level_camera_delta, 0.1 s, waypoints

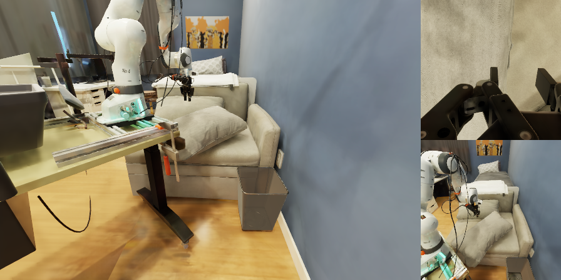R -174 226 1291, 0 100 0, -72 0 69, 47. Camera 991, 0 40 92, 100 0 0

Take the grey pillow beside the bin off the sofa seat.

R499514499500500500499
